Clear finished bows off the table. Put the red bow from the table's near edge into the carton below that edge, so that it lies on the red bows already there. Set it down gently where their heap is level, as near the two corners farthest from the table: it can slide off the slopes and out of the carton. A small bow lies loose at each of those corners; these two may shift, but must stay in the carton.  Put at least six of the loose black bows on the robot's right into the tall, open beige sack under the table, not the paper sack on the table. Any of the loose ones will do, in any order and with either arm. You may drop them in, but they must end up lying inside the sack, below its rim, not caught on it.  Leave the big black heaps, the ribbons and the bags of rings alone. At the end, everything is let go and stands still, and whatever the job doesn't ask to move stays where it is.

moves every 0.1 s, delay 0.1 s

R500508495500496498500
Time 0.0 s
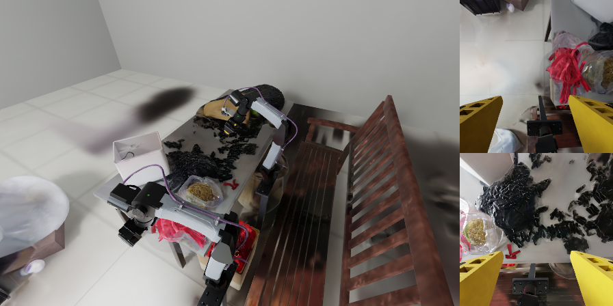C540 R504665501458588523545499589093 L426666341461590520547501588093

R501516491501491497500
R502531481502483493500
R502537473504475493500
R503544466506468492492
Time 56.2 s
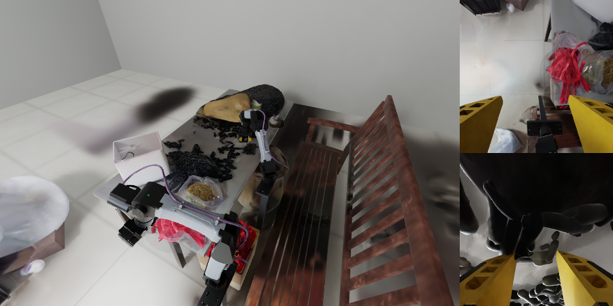C540 R533740573500600505600500501053 L425666341461590520547501588093

R501499499499500500495
R501499499499500500506
hold
hold
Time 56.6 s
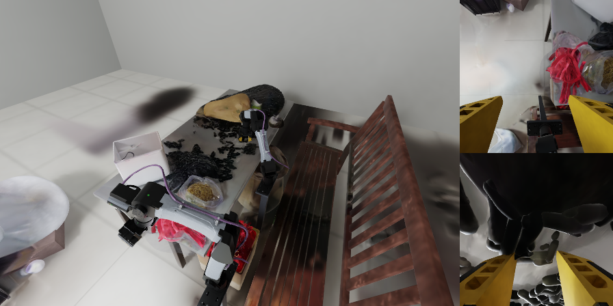C540 R533740572500600505600500501053 L425666341461590520547501588093

R500488500500498500500
R500477500500497500500
R501456499499494500500
R502437499499492500500
R514439489499490499500
R526453475497489499500
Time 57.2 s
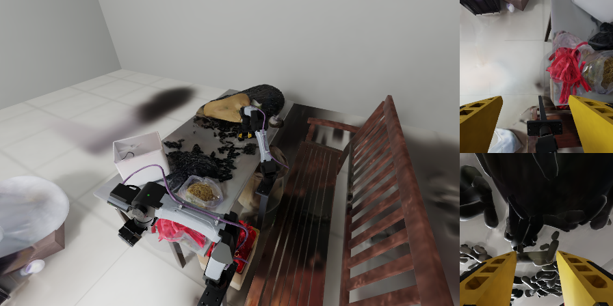C540 R532728576499600508600500506053 L425666341461590520547501588093

R547472455494487498500
R564477450497487499500
R574479450500486499500
R573481459506484501500
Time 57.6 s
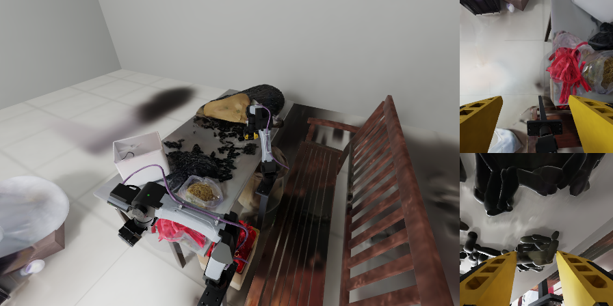C540 R550727557501600494599500514052 L425666341461590520547501588093

R570485464508482501500
R570488464508481500500
R566489468508481500500
R562490470508481499500
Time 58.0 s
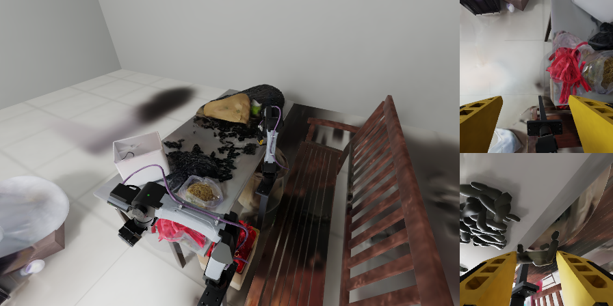C540 R574727541499600493597502525052 L425666341461590520547501588093

R547489479507483499500
R534489486507485498500
R519488496507488498520
R510487500506491497520
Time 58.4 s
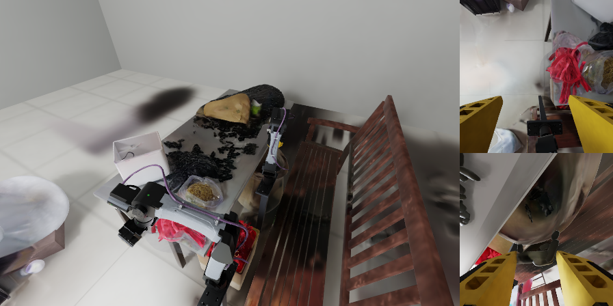C540 R586727534498600495594504535060 L425666341461590520547501588093

R506486503506494497512
R505486503505496497500
R505486503505498497500
R505486502505498497500
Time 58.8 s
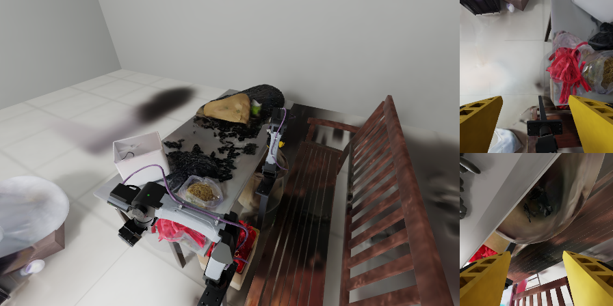C540 R586727534498600496592503539072 L425666341461590520547501588093

R505488502504499498500
R504493501502499498500
R504499500
R502500500
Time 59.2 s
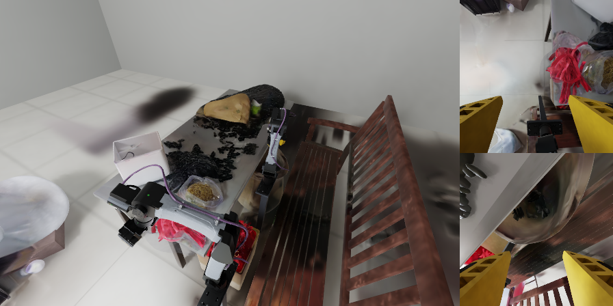C540 R587724535500600500592500540072 L425666341461590520547501588093

hold
R492500503500500500500
R483500507501498500500
R465500514501496501500
R448500520502494501500
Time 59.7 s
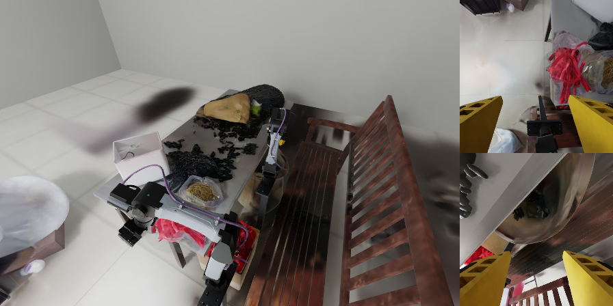C540 R584724536500600500590500543072 L425666341461590520547501588093

R434500526503494501500
R428499530504494502500
R426499534504495502506
R425503535503496503506
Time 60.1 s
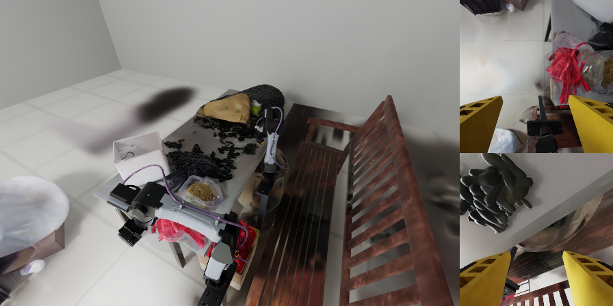C540 R559722544500600505583497556076 L425666341461590520547501588093

R424507533502496503505
R423507531501497503500
R422506531501496503500
R422506529501496503500
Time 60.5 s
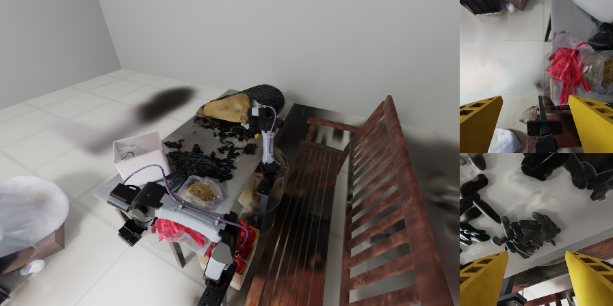C540 R537722555498600510578496563079 L425666341461590520547501588093

R423510524499495503505
R425513519497494502505
R434523514496495501500
R443531509495496500500
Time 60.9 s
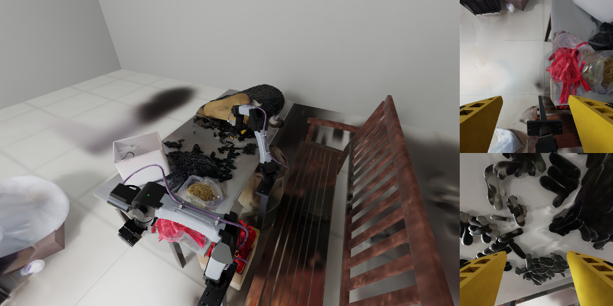C540 R510723566493598516571494570083 L425666341461590520547501588093

R460533502494498499500
R472531500494499499500
R485522496494501499500
R492515495495501499500
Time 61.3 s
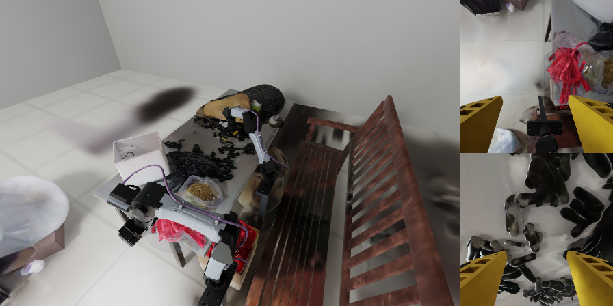C540 R503729568493599515569494572083 L425666341461590520547501588093

R494512493495501499500
R494512493495501499500
R494512493495501499500
R494513493495501499500
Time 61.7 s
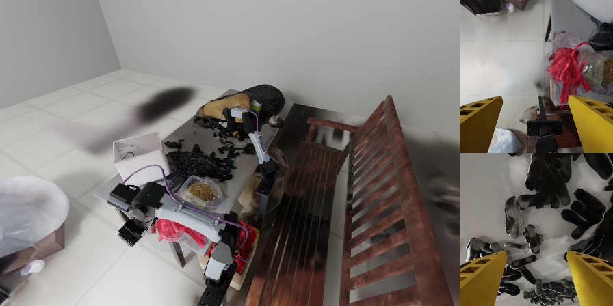C540 R502728569493599515569494572083 L425666341461590520547501588093

R495513492495501499500
R497510493496500500500
R498504496
hold
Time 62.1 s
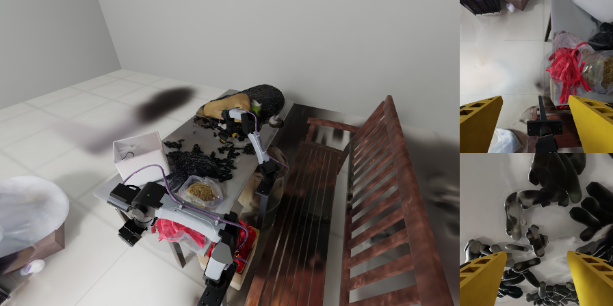C540 R501732567494599511569496572083 L425666341461590520547501588093

hold
hold
hold
hold
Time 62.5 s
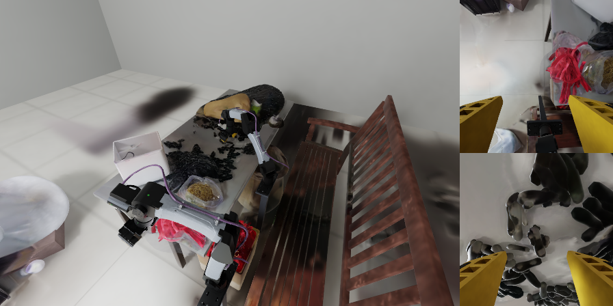C540 R501732566493599510569497572083 L425666341461590520547501588093

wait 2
R501505499
R501511498500500499500
R501517498
R500520500
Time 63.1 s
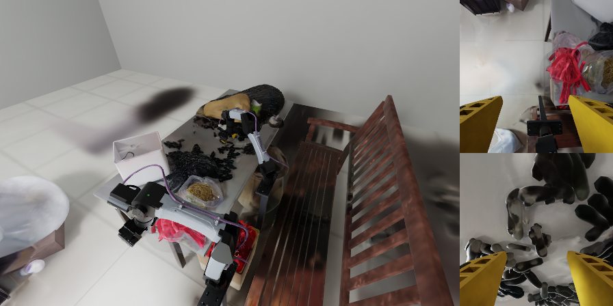C540 R502735564495600507569498572083 L425666341461590520547501588093

R498519503
R497518505
R496513507503500501495
R496510506503500501495
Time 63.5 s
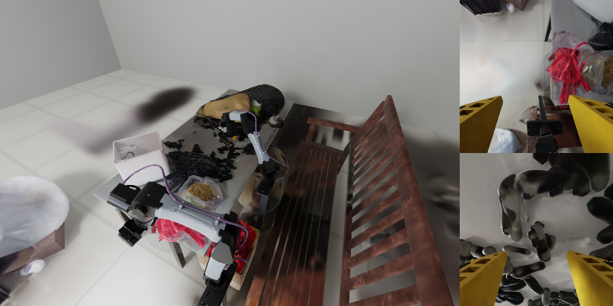C540 R502738564495600507569498572082 L425666341461590520547501588093

R497509505502500501491
R497509505502500500491
R498509504502500500491
R498508504502500500491
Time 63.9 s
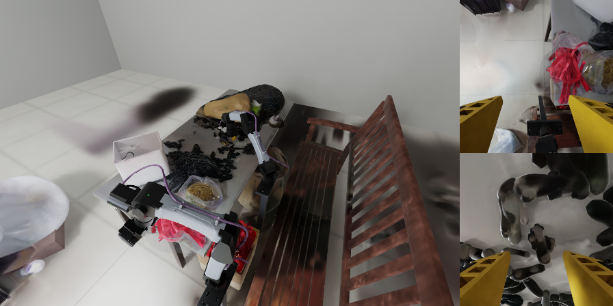C540 R502738565494599508569498572069 L425666341461590520547501588093

R498507503501500500491
R499505502501500500491
R500503501501500500491
R500500500501500500491
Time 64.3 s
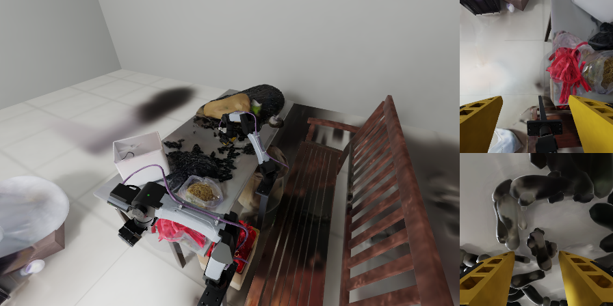C540 R501740565494599509569498572057 L425666341461590520547501588093

R500499500500500500491
R500499500500500500495
R500499500501500500495
R500499500501500500495
